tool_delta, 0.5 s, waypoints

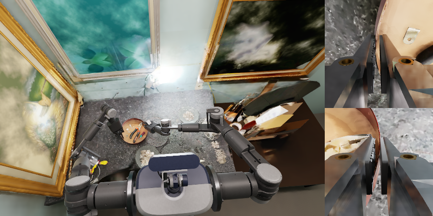R -161 1237 663, -51 64 57, 75 1 66, 5. L -336 1236 544, 14 97 -18, 84 -2 54, 4. Camera 1290, -1 84 55, 100 1 0

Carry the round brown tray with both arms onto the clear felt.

R504480506501500500495 L504480500500500499496
